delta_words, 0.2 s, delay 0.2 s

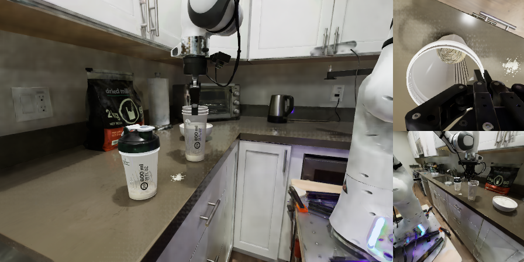R -5 81 627, 0 100 0, -1 0 -100, 4. Camera 261, 0 23 97, 100 0 0

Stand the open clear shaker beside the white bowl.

R left 1 up 9 away 2 tipaway 0 close 4
